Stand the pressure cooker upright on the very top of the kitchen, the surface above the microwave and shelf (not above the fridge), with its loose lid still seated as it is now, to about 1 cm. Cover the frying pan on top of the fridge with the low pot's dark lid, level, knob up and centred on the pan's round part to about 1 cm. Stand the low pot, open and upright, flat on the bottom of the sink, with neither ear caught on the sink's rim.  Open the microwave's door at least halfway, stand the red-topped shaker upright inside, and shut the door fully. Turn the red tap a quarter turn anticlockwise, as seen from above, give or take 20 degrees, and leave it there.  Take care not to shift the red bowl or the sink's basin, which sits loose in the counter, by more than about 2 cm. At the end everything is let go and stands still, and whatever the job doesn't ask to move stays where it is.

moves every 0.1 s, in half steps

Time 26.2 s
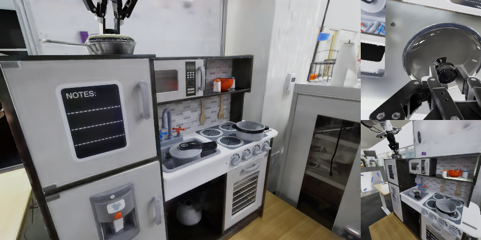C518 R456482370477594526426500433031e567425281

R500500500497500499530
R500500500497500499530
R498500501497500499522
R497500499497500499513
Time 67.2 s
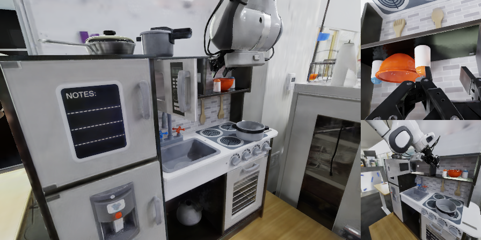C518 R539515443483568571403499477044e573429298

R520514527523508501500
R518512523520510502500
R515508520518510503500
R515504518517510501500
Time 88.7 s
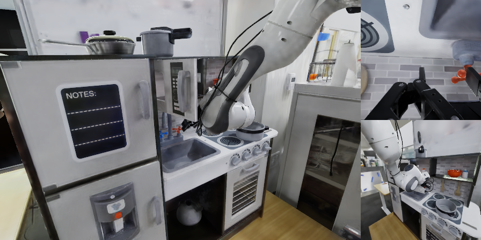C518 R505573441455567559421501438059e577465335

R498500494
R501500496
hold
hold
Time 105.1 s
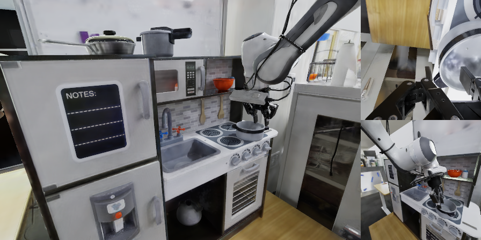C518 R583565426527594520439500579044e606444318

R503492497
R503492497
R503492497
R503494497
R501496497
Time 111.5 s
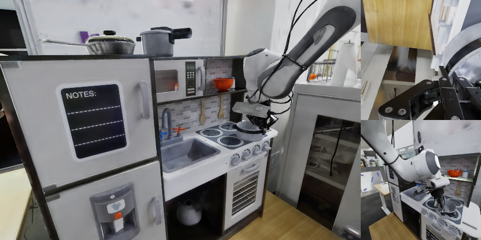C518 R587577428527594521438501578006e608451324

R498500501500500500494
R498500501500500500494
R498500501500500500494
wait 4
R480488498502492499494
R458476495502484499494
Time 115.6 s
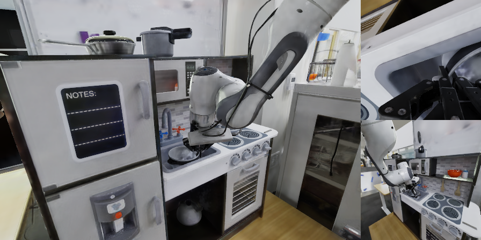C518 R514591407497595532401501486006e588458332

R489528523
R488528521e477522512
R488526521e476522510
R488520521
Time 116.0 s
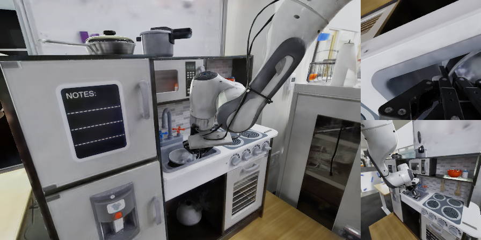C518 R514594407497595532401501486006e587460333

R488514521
R488510521
R490508520
R491508516
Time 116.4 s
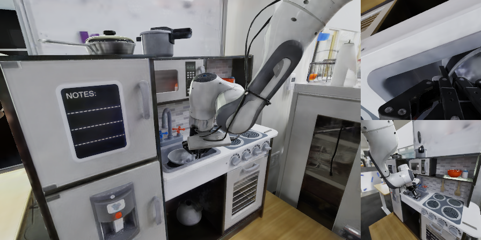C518 R513594409496594533401501486006e586461333

R493506511
R496504506
hold
hold
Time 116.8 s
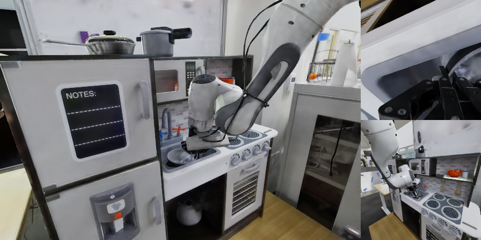C518 R512595410495594534401500486006e585462334

hold
R503500497
R503500497
R503500497
R503500497
R503500497
R503500497
R503500497
R503500497
R503500497
R503500497
R503500497
R503500497
R503500497
R503500497
R501500497
R501500497
R503500497
R501500497498500501524
R501500497498500501524
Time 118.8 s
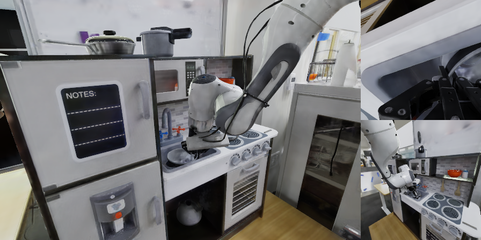C518 R512595410495594534401500486011e585462334

R501500497500500500523
R500498500500500500514
R497496503
R497494505
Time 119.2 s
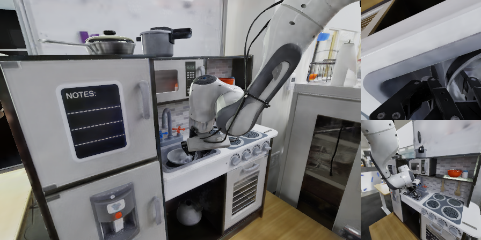C518 R513596409496594533401500486030e585462334

R497494505
R497494505
R497496503
R497496503
R497498503
hold
R498472501
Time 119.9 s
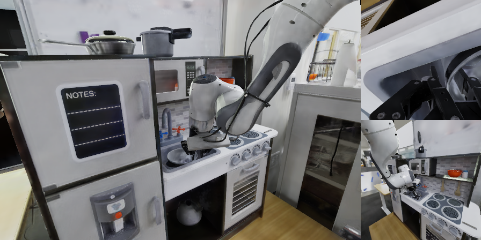C518 R512595410495594534401500486030e586461333

R498446501
R509408484
R525380462
R549370431496500495500
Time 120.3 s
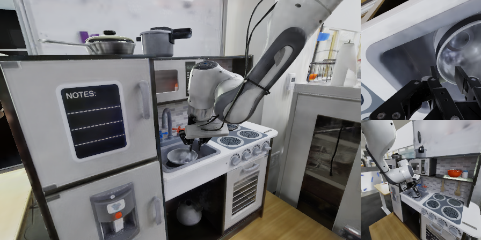C518 R510582410492593535401497486030e588454329

R568370408496500493500
R574386401497500491500
R575402403497498491500e507382371
R557438426497498491500e497416402
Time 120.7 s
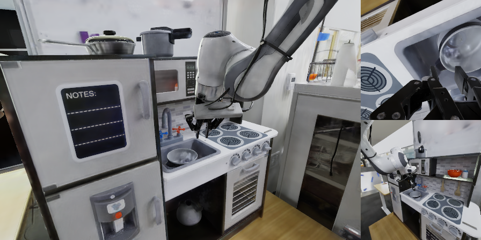C518 R517566400493594534401498486030e592440316

R540464451497498492500
R524484471
R511494482
R507498489
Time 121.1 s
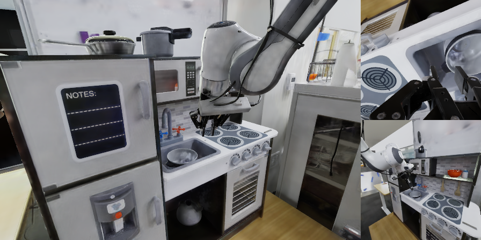C518 R521563396496594534401501486030e591434310

R504498492
R503496495
R501494497
R499494498
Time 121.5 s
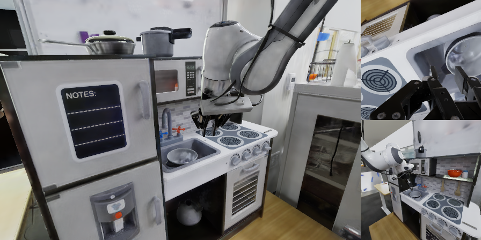C518 R522563395495594533401500486030e592434309

R499496498
hold
hold
hold
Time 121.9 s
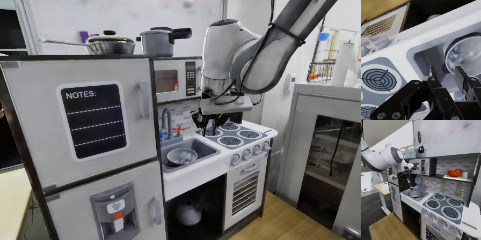C518 R521562395496594533401500485030e591434309

hold
hold
hold
hold
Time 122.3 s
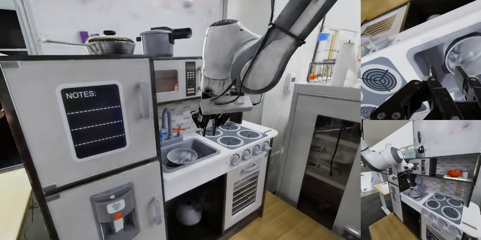C518 R522562395496594533401500485030e591434309

hold
hold
hold
hold
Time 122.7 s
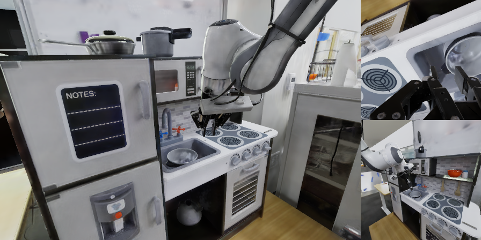C518 R522562395496594533401500485030e591434309

hold
hold
hold
hold
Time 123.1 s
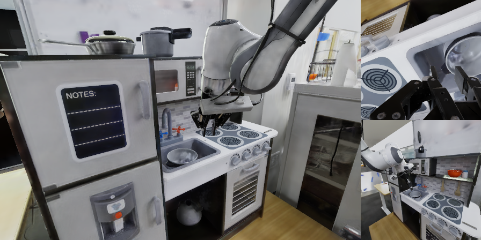C518 R522562395496594533401500485030e591434309

done
